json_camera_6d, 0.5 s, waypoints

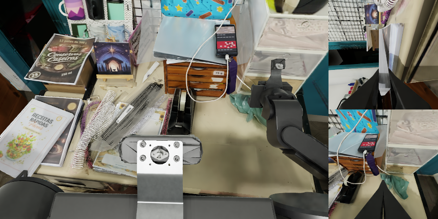R 289 -76 688, 5 -48 88, 100 1 -5, 0. L -492 232 809, 5 -79 61, 3 61 79, 19. Camera 841, -4 -52 -85
{"right": {"position": [0.289, -0.076, 0.688], "rotation": [-0.014, -0.877, -0.480, 0.999, 0.013, -0.053], "gripper": 0.000}, "left": {"position": [-0.492, 0.232, 0.809], "rotation": [0.998, 0.023, -0.055, 0.029, 0.607, 0.794], "gripper": 0.019}}

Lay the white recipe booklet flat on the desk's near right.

{"right": {"position": [0.289, -0.076, 0.688], "rotation": [-0.024, -0.873, -0.487, 0.998, 0.006, -0.059], "gripper": 0.000}, "left": {"position": [-0.497, 0.227, 0.775], "rotation": [0.998, 0.001, -0.057, 0.049, 0.504, 0.862], "gripper": 0.000}}
